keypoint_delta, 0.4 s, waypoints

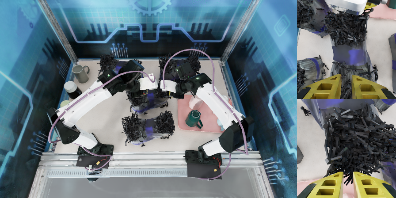R 125 750 480, -37 87 33, 11 -31 94, 10. L -17 676 455, 47 79 39, 18 35 -92, 12. Camera 963, 0 86 50, 100 0 0

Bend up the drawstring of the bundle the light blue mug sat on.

R485506406434452515447463505 L498521367458523490463518499
